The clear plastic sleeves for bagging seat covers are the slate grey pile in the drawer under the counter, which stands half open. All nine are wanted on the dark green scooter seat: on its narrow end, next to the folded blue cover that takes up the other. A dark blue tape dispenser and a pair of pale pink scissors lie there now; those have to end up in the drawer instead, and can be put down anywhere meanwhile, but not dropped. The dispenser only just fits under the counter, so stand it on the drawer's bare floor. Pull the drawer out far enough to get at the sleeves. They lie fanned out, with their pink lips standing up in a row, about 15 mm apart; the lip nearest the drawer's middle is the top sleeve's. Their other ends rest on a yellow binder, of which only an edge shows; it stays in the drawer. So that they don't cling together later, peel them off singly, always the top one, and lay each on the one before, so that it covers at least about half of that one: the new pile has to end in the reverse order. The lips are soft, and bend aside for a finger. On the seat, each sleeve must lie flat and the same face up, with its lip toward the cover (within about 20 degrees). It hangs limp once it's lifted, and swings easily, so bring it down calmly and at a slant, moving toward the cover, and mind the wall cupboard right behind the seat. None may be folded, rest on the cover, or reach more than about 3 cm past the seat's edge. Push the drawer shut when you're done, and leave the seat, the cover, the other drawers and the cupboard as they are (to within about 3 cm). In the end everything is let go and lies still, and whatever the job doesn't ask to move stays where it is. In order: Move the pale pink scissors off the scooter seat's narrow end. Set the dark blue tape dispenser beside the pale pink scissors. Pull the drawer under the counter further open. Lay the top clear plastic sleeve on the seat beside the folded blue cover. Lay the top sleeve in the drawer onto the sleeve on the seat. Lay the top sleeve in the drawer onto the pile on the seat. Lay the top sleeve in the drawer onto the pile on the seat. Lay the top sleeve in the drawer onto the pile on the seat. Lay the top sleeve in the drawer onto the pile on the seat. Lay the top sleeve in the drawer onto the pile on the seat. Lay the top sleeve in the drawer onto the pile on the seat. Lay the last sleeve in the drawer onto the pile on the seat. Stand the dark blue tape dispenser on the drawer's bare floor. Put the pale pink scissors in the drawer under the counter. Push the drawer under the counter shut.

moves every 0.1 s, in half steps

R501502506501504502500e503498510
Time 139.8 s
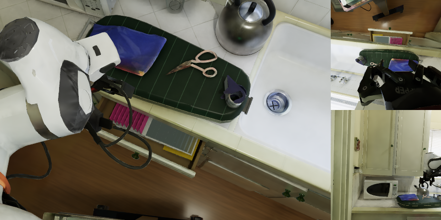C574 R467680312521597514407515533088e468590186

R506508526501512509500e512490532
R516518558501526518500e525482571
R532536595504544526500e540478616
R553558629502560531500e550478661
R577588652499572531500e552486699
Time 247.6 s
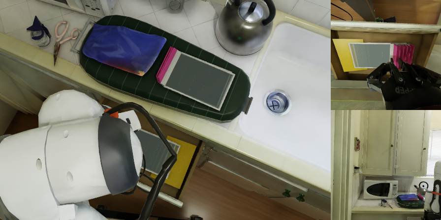C574 R459773295501600501407500536025e465606258

R493552511
R494548510
R493544509
R495540507
R495538507
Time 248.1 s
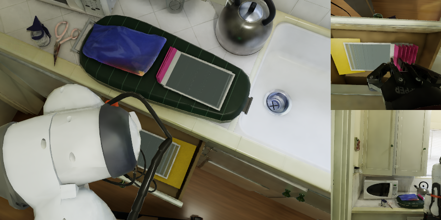C574 R459779296501600501407500536025e464611263

R495536507
R494536506
R494532506
R494528506
R494522506
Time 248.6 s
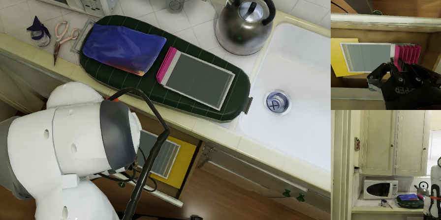C574 R459782296501600500407501535025e463614266

R494516506
R494514506
R493512504
R495512503
R497510502
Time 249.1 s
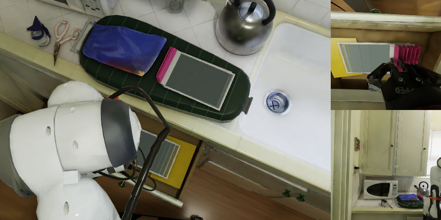C574 R459784296500600500406500535025e463616267

R501506502
R501502502
hold
hold
hold
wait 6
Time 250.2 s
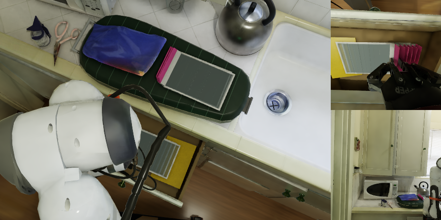C574 R459785297500600500406500535025e464617268

R499498498500500500475
R499498498500500500475
R499498498500500500477
R499498498500500500487
R499498498
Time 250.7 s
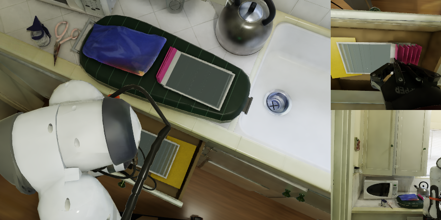C574 R459785297500600500406500535003e464617268

R499498498
R499498498
R499498498
R499498498
R499498498
R501498497
R501498497
R501498497
R500498500
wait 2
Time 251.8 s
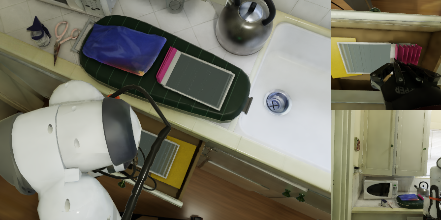C574 R459784297500600500406500535003e464616268

hold
hold
R503482498
R508462498
R521424492
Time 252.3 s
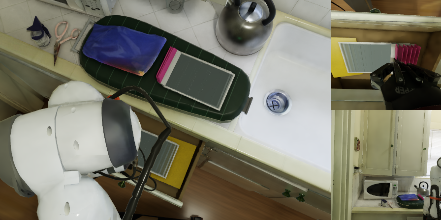C574 R459782297500600501406500535003e464614265

R534392487
R550372482
R560360479
R562360475
R563362472
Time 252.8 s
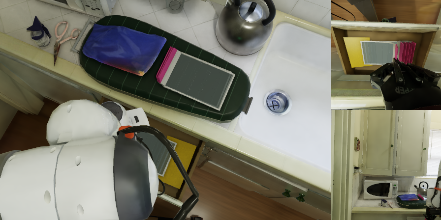C574 R467763295500600501407500536003e472598247

R560364472
R561366473
R559368474
R558368476
R559368474
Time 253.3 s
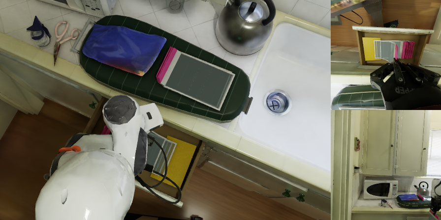C574 R477741291500600499406500535003e476588217

R562368475500502500497
R563368477
R564368479
R567368479
R569368483
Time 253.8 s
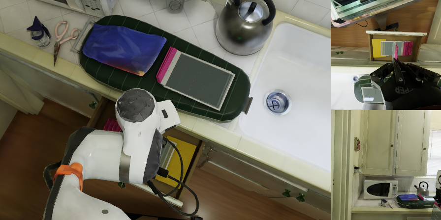C574 R487719286499600499407499536003e476589188

R572366484
R574364487
R575366486
R576366488
R581370492501502497497
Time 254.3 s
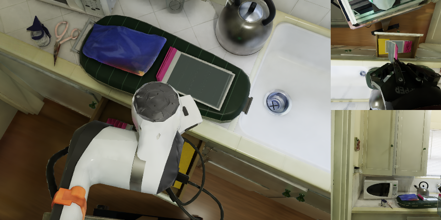C574 R497697283499600500407499536003e474595171

R589374497
R601382506
R609390512
R614410521495502496497
R615426530494502497497
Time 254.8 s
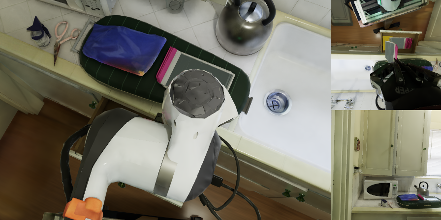C574 R511678283498600504407497536003e474597168

R602448531493502495497
R604462539491502496497
R607470544491502496497
R600474541491502496497
R608478546491502496497
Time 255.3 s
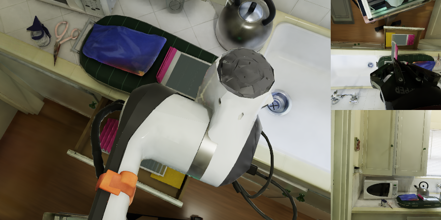C574 R524673289498600504407496536003e477593177

R611484551490502494497
R605486548491502493497
R609490555493502495497
R612492560494502494497
R602494559495502496497
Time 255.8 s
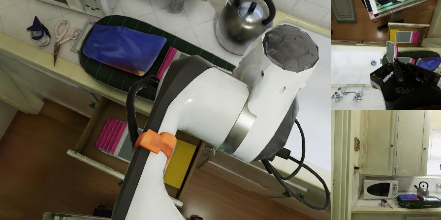C574 R538672295498600502407498536003e481589189

R603494565495502496497
R603496569
R597494566
R600498571
R602500575
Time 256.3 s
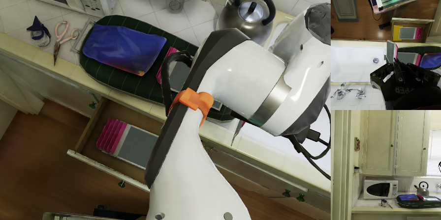C574 R551672302498600501407498536003e485587203

R593500571
R569512582
R544524595497502495497
R528528590497502495497
R502532582497502495497
